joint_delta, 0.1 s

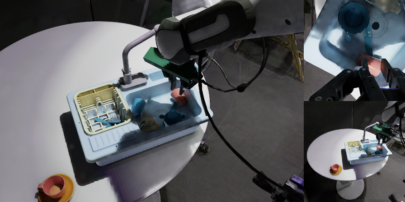R joints 15 23 -25 -114 15 133 65, 601 -90 134, 2 1 -100, 100 9 2, 24. Camera 262 414 772, 43 -49 -76, -75 -66 0

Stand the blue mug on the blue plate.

R529509502545475431555510
